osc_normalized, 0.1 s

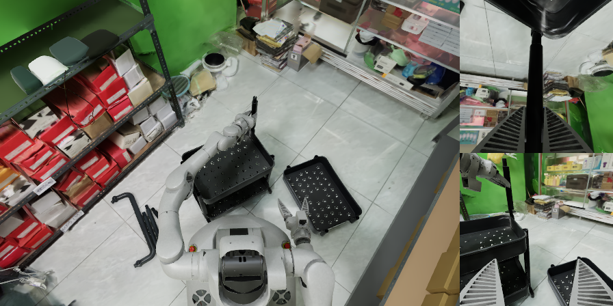R 338 -267 529, 93 -1 -38, -2 -100 0, 119. L 833 -108 607, 79 -41 -46, 46 89 0, 25. Camera -138 21 1786, 52 1 -85, -3 -100 -3

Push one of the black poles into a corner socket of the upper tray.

[0.000, 0.000, 0.000, 0.000, 0.000, 0.000, -0.99, -0.001, -0.001, -0.011, 0.000, 0.000, 0.000, 1.00]
